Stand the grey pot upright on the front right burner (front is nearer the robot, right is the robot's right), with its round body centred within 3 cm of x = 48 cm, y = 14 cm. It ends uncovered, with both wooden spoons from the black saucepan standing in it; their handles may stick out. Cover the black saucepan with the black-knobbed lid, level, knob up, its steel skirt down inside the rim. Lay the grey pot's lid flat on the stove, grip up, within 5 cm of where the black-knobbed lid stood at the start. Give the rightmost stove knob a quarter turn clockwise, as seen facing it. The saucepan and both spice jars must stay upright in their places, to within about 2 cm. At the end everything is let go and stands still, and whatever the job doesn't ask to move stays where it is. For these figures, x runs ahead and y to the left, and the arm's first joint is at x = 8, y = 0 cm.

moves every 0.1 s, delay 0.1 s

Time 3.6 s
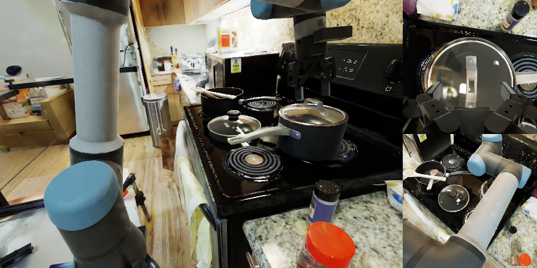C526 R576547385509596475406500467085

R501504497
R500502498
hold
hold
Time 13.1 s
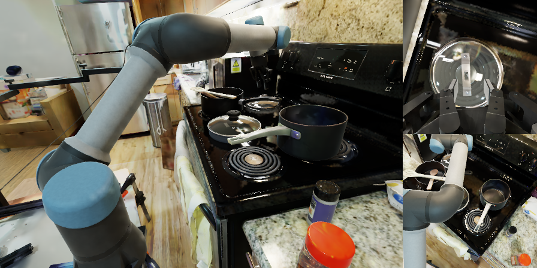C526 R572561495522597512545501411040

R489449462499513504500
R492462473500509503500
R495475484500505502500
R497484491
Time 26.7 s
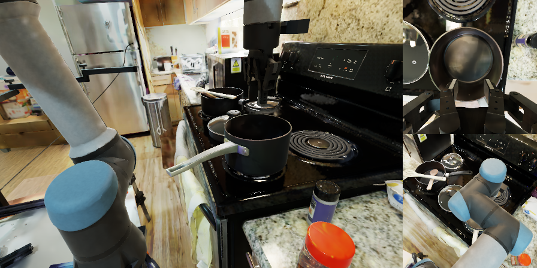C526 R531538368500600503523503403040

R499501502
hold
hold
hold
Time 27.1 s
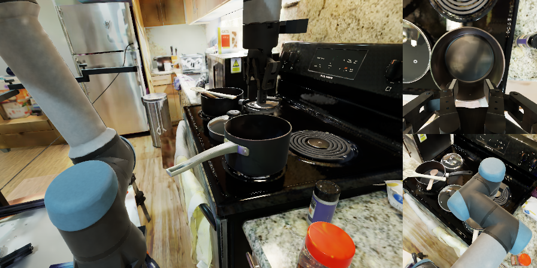C526 R531538369500600503523503403040

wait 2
R501500501500499500500
R503499507500494500500
R506497516500487500500
R510494528500478500500
R513491541499470499500
R516490554499461499500
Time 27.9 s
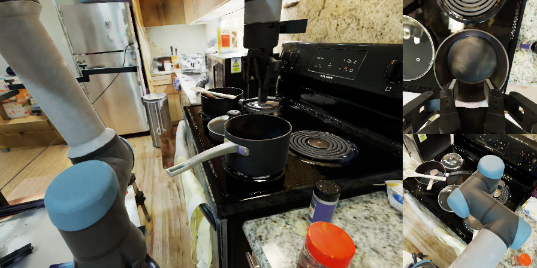C526 R532537372499600503532503405040

R516490567499454499500
R515491580499447499500
R512492591500442499500
R508495601500438499500
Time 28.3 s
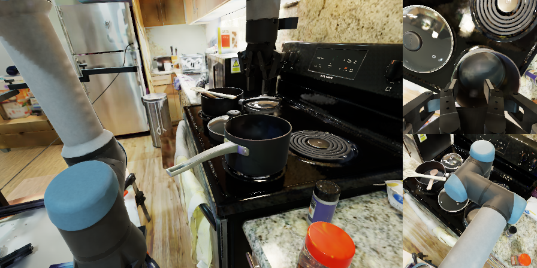C526 R536535387499600502564502423040

R502498610500435499500
R495501616499433499500
R487505619499432499500
R479508620499433499500
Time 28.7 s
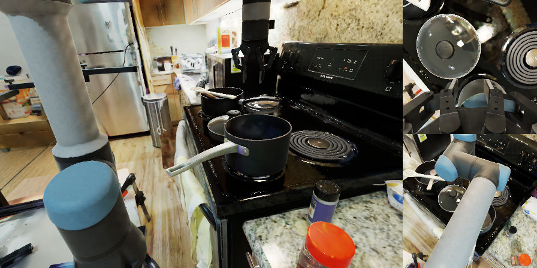C526 R537535412499600501594502466040

R471511617499435499500
R465513612500439499500
R462515604500444499500
R460515593500450499500
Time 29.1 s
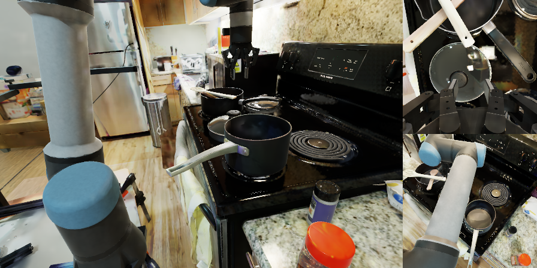C526 R532537440499600500598501520040

R462514580500457499500
R467512565500465499500
R475509547500474499500
R484506530500483500500
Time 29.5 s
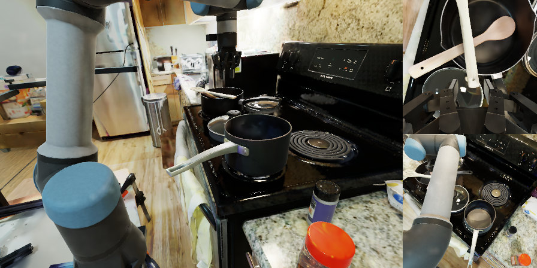C526 R523541460499600500584501555040

R491503517500490500500
R496501509500495500500
R498500505
R499500503
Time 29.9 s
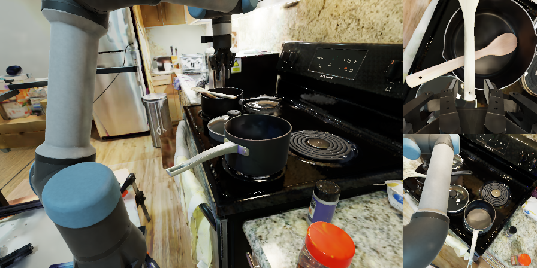C526 R520542466500600500577501564040

R500499501
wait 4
R490507511
R470519533
R460525543500501500500
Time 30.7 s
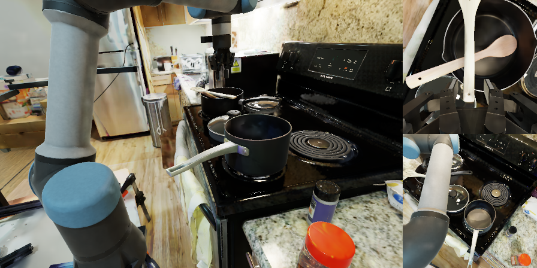C526 R519542467500600499577501564040

R464522539
R474516528
R484509516
R492505508
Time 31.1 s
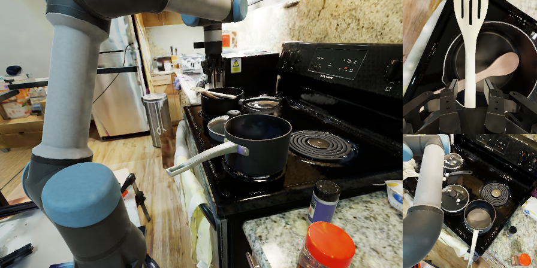C526 R511547476499600499577501564040

R496503504
R499501502
hold
hold
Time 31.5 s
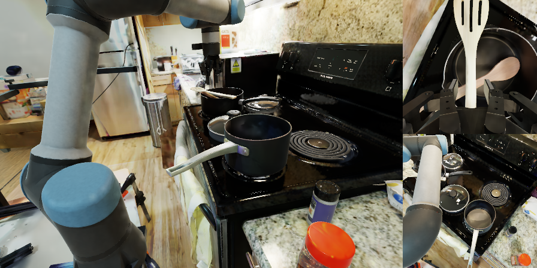C526 R509548477500600499577501564040

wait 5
R501514500
R500541500
R499555499
R499550499
R499537498
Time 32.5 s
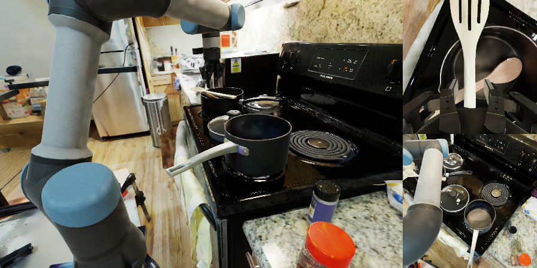C526 R509554478500600500577500563040

R499523499
R499513499
R499508499
R499506499
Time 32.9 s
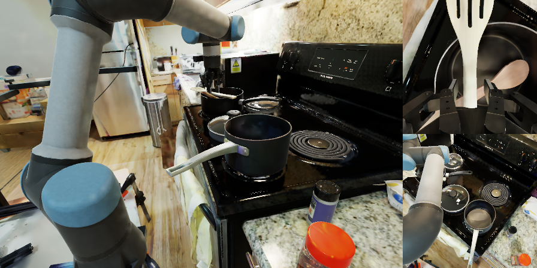C526 R509561477500600500577500563040

R499504499
R499503499
hold
hold
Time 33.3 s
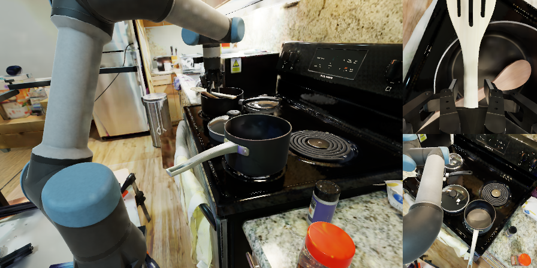C526 R509562477500600500577501564040

hold
hold
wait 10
R500499501500500500460
R500499501500500500460
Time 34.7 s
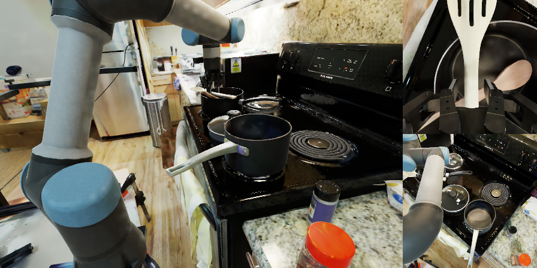C526 R509562477500600499577501564040

R500499500500500500460
hold
R500500500500500500472
R500500500500500500480
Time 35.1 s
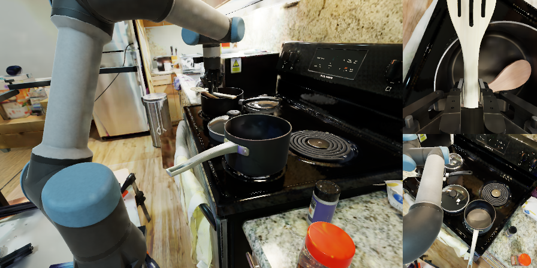C526 R509562477500600499577501564020

R500483500500500500480
R500467500500500500480
R503449491498503500490
R506435482497505500490
R513433465494510499490
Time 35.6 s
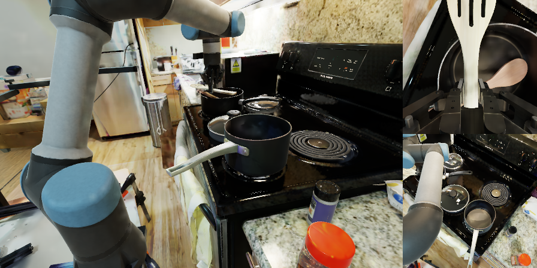C526 R509556477499600499577501563020

R518436450492514499490
R523440439490517499490
R525444431489519499490
R520458446491515500490
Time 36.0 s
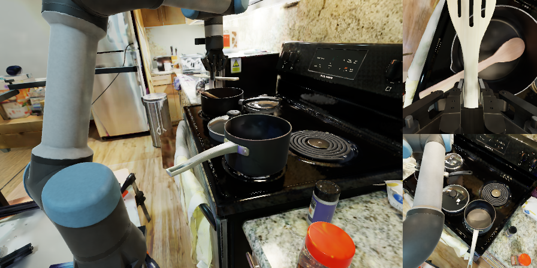C526 R513541467499600493583505555020

R521459444491516500490
R521458442491516500490
R517467454493513499490
R513475466495509499490
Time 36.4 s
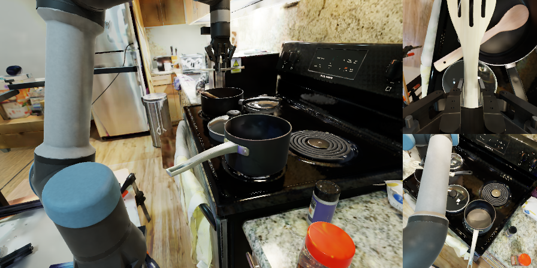C526 R518531453497599485590509544020

R508485480497506499490
R505491489498503499490
R503495494
R502496497
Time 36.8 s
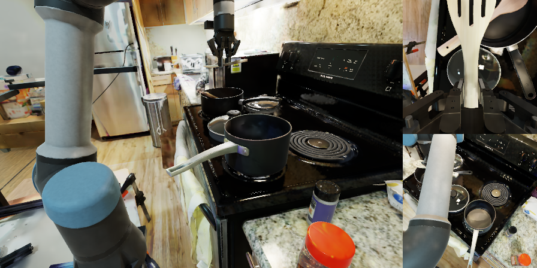C526 R520527447497598481592510538020

R501498498
hold
hold
hold
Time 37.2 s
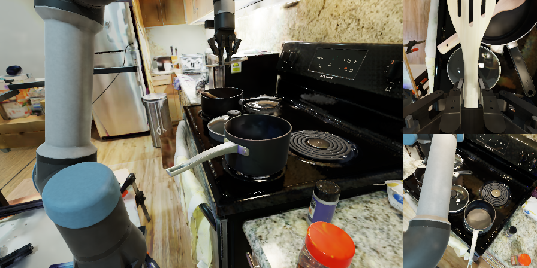C526 R520526446497598481592510537020

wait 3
R504502490499504501490
R516504460493514501490
R529505418486528501490
R537506370477543501490
R531505385479537500490
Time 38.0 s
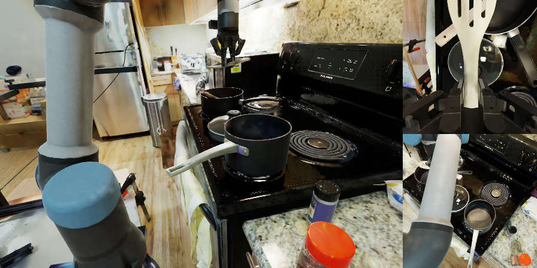C526 R524526438495597477596512527020

R527503357473546500490
R516502392480534500490
R509499367474542501490
R503499399480532501490
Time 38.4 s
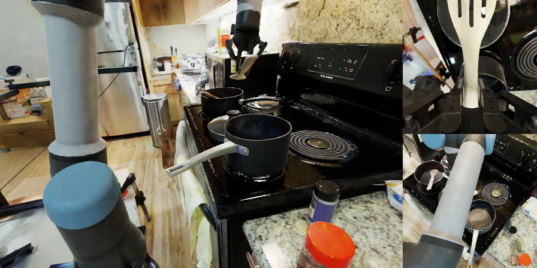C526 R531527407484591462599513490020

R495496378475538501490
R486494371472540501490
R486495396477532501490
R481494402478530502490
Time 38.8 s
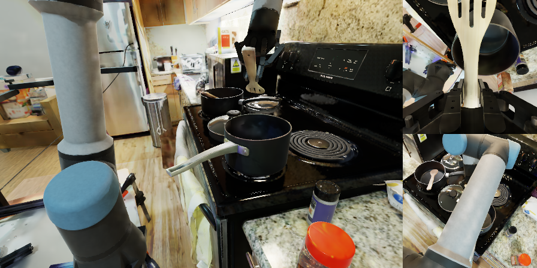C526 R531527378470582452590509458020

R482494425483523502490
R486496448488516501490
R490497467492510501490
R494498482496505501490
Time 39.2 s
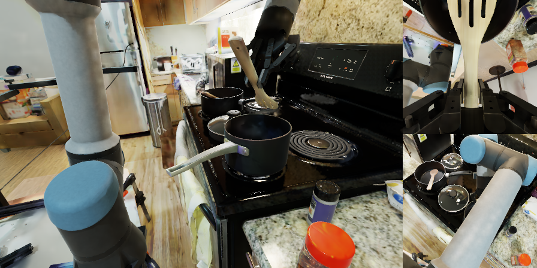C526 R527525359458574447579502439020

R497499491498503500490
R498500496
R499500498
hold
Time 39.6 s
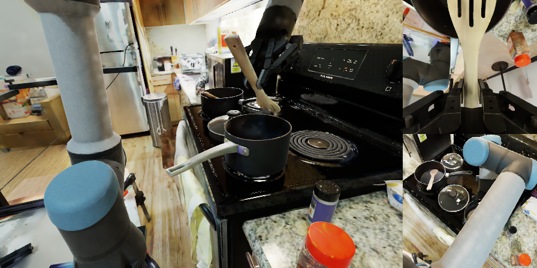C526 R526525356456573447577500436020

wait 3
R502509502
R507533505
R511562510
R512589513
